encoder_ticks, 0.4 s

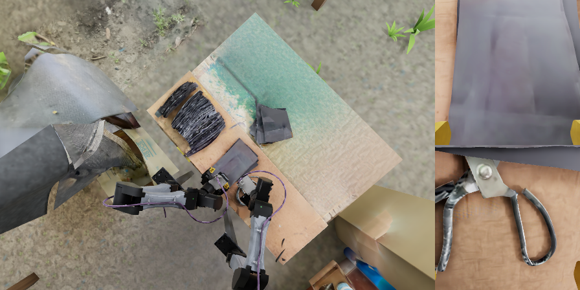R joints 31 98 69 -50 0 -59, 296 -55 91, 16 10 -98, 99 -1 16, 93. L joints -52 62 23 -19 -34 -40, 216 100 77, 71 -1 -70, -3 -100 -1, 79. Camera 273 180 1212, 4 3 -100, 72 -70 0
2398,3160,2832,1474,2046,1373,93,1452,2749,2308,1830,1663,1588,79

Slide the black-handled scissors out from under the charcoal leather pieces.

2421,3239,2840,1471,2046,1416,93,1444,2766,2279,1878,1656,1587,79
